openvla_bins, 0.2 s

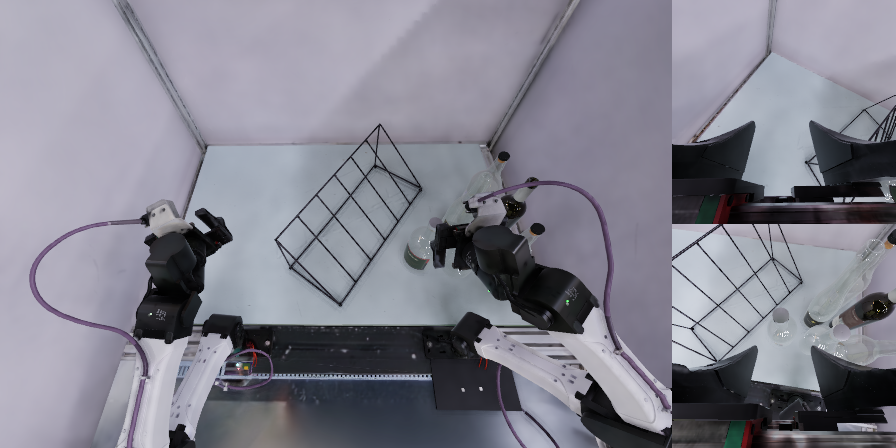R 262 38 653, -11 -49 86, 99 -13 5, 84. L -315 10 690, -29 -67 69, 90 -44 -5, 86. Camera 856, -2 -51 -86

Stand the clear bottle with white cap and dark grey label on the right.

done
